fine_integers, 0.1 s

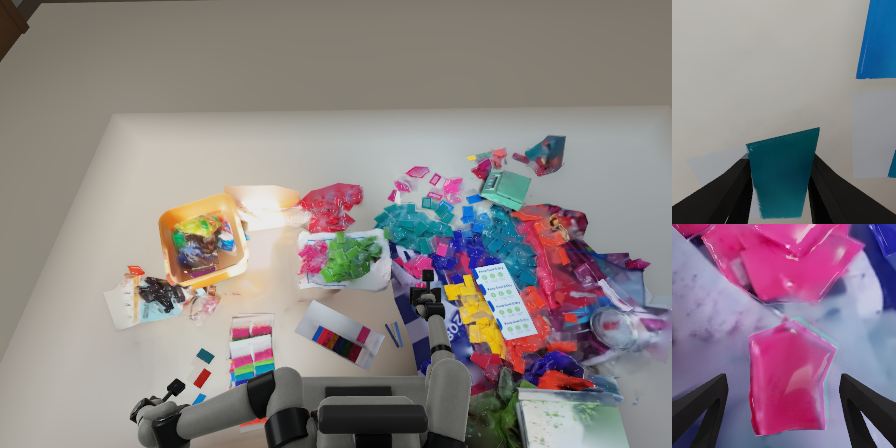R 542 -272 16, 64 -2 -77, -3 -100 0, 70. L 101 632 18, 1 0 -100, -51 -86 0, 32. Camera -89 49 1465, 55 1 -83, 0 -100 -2
54202,-27195,1622,29447,-519,10708,7030,10132,63210,1763,-30315,8232,-174,3233

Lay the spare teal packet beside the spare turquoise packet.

54336,-27437,1483,29381,-570,10734,7027,10085,63147,1503,-30416,8227,-116,2988
